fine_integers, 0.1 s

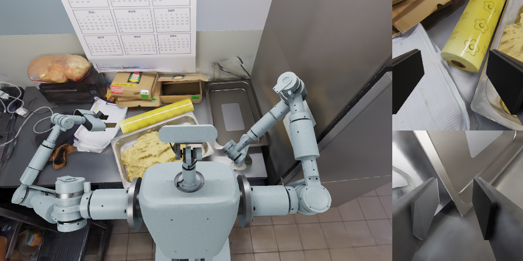R 400 -297 140, 61 -29 -74, 69 -26 68, 38. L 551 457 171, 46 -46 -76, -70 -72 1, 70. Camera -198 -9 1271, 52 -2 -85, -2 -100 1
39982,-29678,14037,20389,13746,4900,3755,55120,45696,17124,25219,-10183,9239,7000

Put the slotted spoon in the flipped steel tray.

39456,-27292,16137,20635,13972,4304,3762,55120,45694,17124,25210,-10170,9221,7049
